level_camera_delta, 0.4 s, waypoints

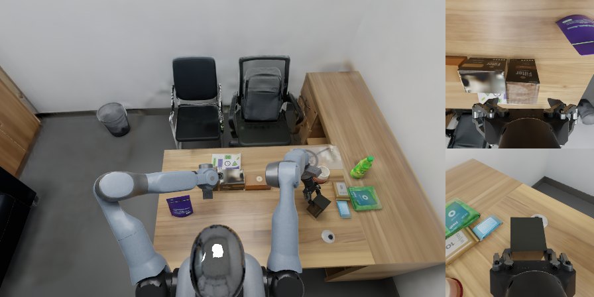R 487 1232 507, 43 79 -44, -73 1 -69, 62. L -80 1138 613, -3 86 51, -100 0 -6, 103. Camera 1349, 0 82 57, 100 1 0

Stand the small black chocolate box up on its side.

R497525501498498500467 L500500500500500500501
